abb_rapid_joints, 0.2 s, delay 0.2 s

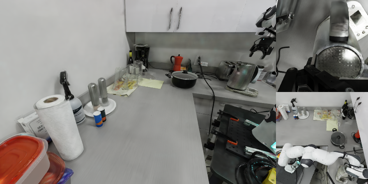R joints -78 46 -14 -56 18 100 -138, 92 -754 296, 12 3 -99, -73 68 -7, 87. Camera 253 641 494, 55 -68 -48, -78 -63 1
MoveAbsJ [-77.7,46.3,-13.8,-56.3,18.2,100.4,-137.8], vmax, fine, tool0;
g_MoveTo 86.9;

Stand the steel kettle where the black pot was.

MoveAbsJ [-77.4,49.5,-14.5,-55.9,16.9,104.2,-138.9], vmax, fine, tool0;
g_MoveTo 82.2;
